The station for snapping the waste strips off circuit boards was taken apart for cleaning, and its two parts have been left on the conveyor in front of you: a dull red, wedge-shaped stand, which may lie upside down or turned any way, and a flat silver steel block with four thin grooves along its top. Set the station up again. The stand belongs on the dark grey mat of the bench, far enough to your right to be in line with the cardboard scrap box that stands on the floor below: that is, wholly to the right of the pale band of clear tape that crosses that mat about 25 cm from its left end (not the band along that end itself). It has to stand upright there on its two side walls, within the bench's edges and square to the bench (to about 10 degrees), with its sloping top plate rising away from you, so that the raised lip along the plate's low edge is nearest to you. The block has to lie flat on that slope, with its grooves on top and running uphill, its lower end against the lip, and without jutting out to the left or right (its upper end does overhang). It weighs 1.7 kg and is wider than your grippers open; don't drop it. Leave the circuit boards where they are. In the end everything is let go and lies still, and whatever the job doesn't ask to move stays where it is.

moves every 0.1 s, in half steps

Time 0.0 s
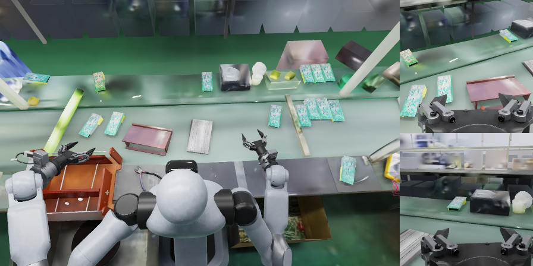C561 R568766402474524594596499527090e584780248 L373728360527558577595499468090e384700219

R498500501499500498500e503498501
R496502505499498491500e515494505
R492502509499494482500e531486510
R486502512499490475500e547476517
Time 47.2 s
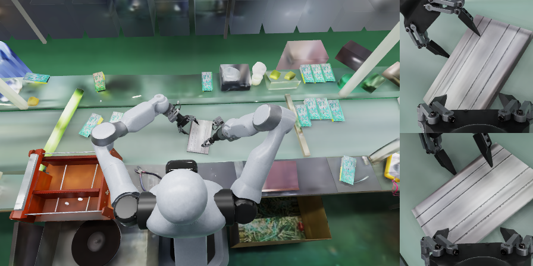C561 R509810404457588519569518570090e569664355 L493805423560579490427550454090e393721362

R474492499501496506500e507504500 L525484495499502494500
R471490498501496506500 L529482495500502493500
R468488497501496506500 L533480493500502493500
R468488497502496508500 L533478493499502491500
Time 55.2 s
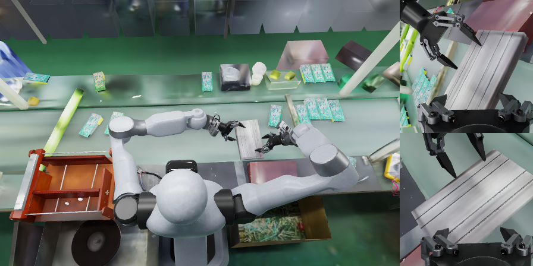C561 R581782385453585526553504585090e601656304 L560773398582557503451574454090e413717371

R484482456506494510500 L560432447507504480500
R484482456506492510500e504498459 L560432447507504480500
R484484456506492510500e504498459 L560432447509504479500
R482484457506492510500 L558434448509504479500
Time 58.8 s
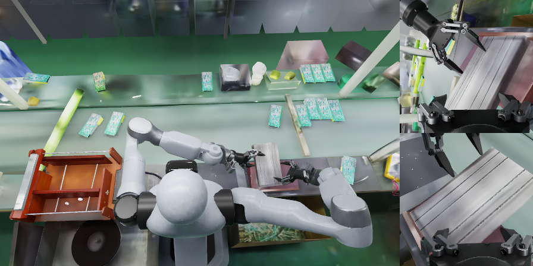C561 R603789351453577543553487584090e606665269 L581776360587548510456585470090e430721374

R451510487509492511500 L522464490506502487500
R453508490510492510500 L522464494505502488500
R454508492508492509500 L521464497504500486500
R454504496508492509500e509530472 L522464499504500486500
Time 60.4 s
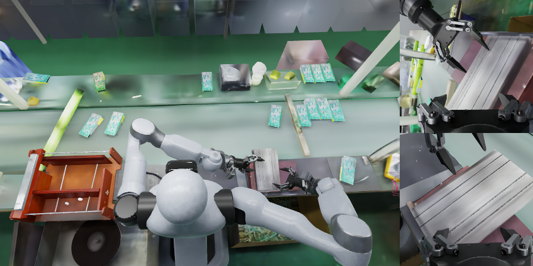C561 R603796345452575545554484583090e608676256 L582780355588547510458586470090e432723374

R483496503499496503500 L505480493
R486496503 L497496499500500500500
R491496505501498502500 L493502504
R496496505500500500500 L492502507
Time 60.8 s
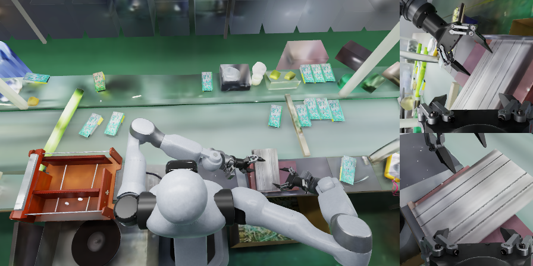C561 R603796345452576544553485583090e609676256 L582779355588546509458586471090e432723374

R500496507 L491502508501498502500
R500496504 L491504505
Re499508491 L495502503
Re499508491
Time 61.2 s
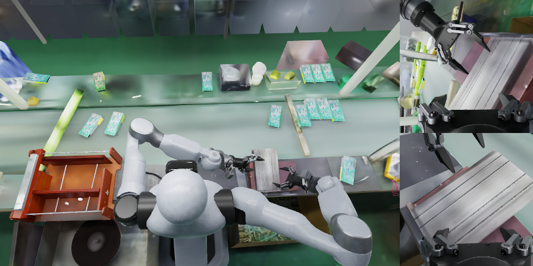C561 R603795346452576544553485583090e609677256 L581780356588547510458586470090e431723374

hold
hold
hold
hold
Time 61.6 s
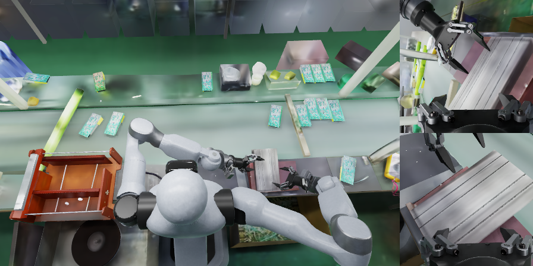C561 R603795346452576544553485583090e609677255 L580779356588547510458586470090e431723374

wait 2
R507496500 L494498497
R514494501 L488496495
R522486501 L484486496
R523476503 L480478498
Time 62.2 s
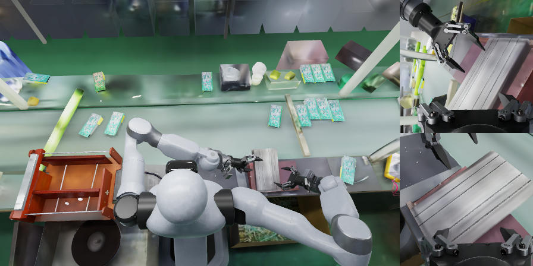C561 R605793346451575544553486583090e609677255 L578778355588547510457586471090e428721374

R527458503 L478456499
R532442503 L477440500
R537428504 L474420499
R539420503 L471412498
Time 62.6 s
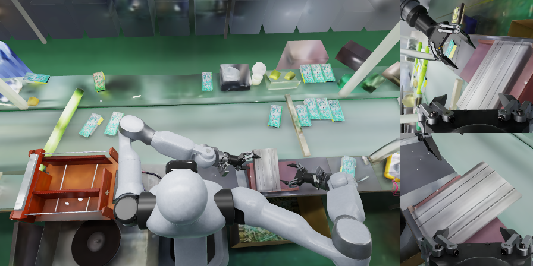C561 R610781347451575544553486584090e606675253 L572767355587547510457585470090e422715373

R539422503 L474412499
R536426502 L476418498
R522458501 L486450499
R512486500 L497478499
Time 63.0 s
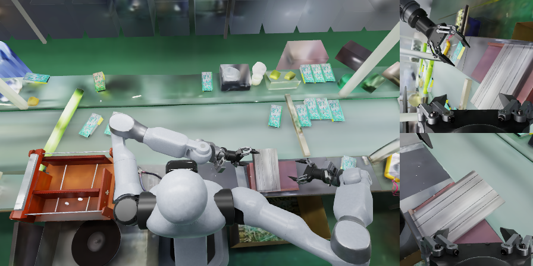C561 R615770347452575545553485583090e603672251 L568755355588547510458586471090e416708371

hold
hold
hold
hold
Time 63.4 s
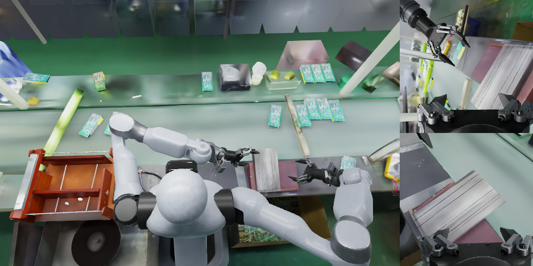C561 R615770347452575545553485583090e603672251 L568755355588547510458586471090e416708371

hold
hold
hold
hold
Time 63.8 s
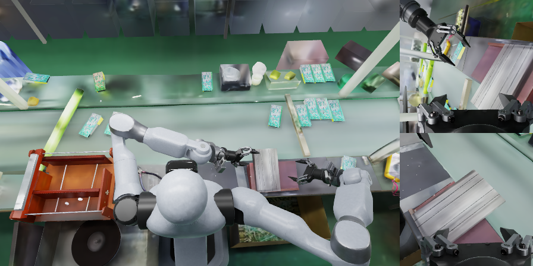C561 R616770347452576544553485583090e603672251 L568755355588547510458586471090e416708371

hold
hold
hold
hold
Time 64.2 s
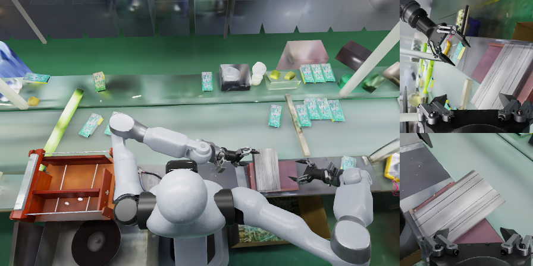C561 R616770347452576544553485583090e603672251 L568755355588547510458586471090e416708371

done
